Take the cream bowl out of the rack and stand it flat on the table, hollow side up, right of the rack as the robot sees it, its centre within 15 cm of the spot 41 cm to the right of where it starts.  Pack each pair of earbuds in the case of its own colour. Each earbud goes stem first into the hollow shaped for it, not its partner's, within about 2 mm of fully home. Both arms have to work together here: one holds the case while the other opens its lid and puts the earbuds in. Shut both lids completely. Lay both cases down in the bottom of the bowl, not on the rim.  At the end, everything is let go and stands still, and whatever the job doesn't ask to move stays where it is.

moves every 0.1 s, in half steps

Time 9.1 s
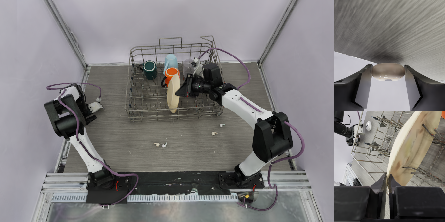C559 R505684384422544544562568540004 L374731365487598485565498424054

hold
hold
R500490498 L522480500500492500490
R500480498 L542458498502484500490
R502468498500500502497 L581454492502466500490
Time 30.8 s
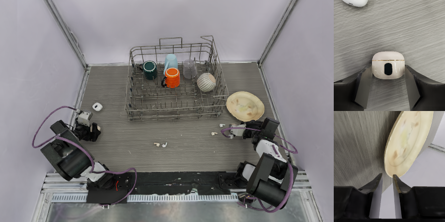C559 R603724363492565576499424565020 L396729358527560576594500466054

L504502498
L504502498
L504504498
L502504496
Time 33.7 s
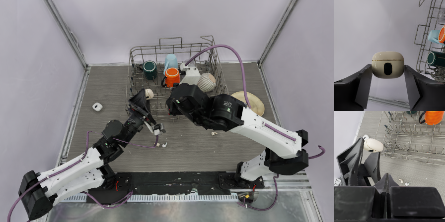C559 R496642345456545578589536529000 L476652358561484578515598509054

R402462440485530569500 L468414380528502424490
R406468452486528563500 L451432389512504417490
R430478481491524549500 L441456430496504419490
R446484501494520538500 L443474464485504426490
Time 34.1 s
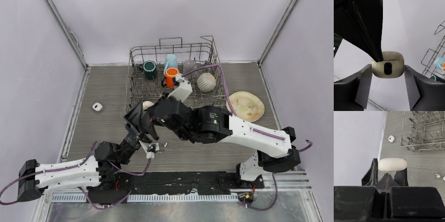C559 R479637334450538578574565516000 L477641337560454566549586516054

R471492511498514522500 L451488505479498446490
R485496511501510510500 L465500525478498460490
R493504509502508502500 L479510526481498474490
R495508510504508498500 L486512521486498482490
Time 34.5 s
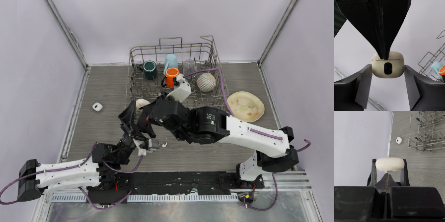C559 R477635334449535579569572513000 L474640338552449568562578511054

R495508508504506496500 L487506511489500485490
R497508508504506496500 L487502507491500487490
R497510506502504496500 L485500505493498487490
R498508502 L487500505493498489490
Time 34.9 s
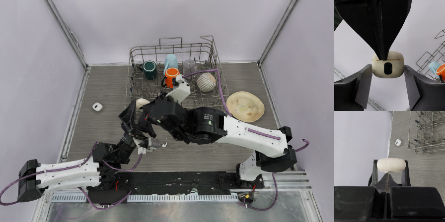C559 R476636335451534580569571512000 L474640339552449569563577509054

R500506500 L487500505495498489490
R500504498 L488500503495498491490
R500504498 L490500503497496494490
R500506498 L492502503
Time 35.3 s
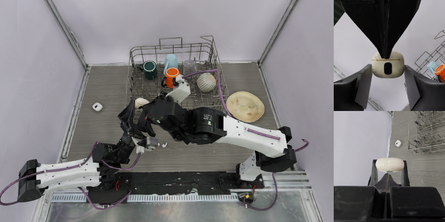C559 R477636335452534581569571512000 L473640339550449570566574508054

R500506498 L496502502
R500506498
R500506498
R500504500 L504504498
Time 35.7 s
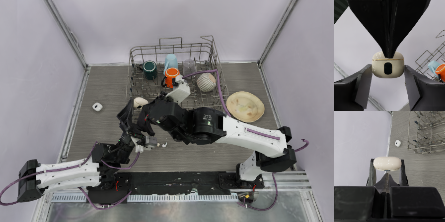C559 R476636335452534581569571512000 L472640340548448571567574508054

L504504498
L504502498
L502504500
L502504500
L502504500
L502504500
R491504505 L502504500
R483506510496498500500 L502504500
R480508518
R477508524
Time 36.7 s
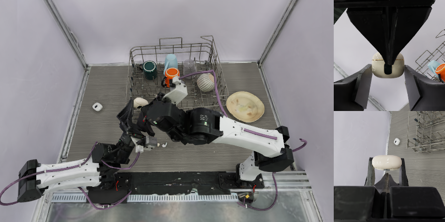C559 R474639335452536580571570511000 L472640340548449571567574508054

R485498527
R491486525
R496480518
R497480512
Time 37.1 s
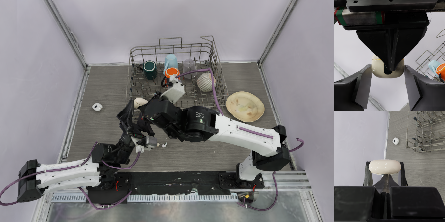C559 R473640337452537579571570511000 L472640340548449571567574508054

R497480512
R499482512
R499482512
R499482512
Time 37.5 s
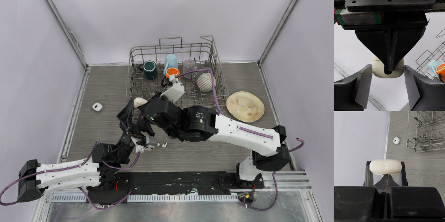C559 R473640337451537579571570511000 L472640340548449571567574508054

R501482512
R501484510
R503488510
R503492510
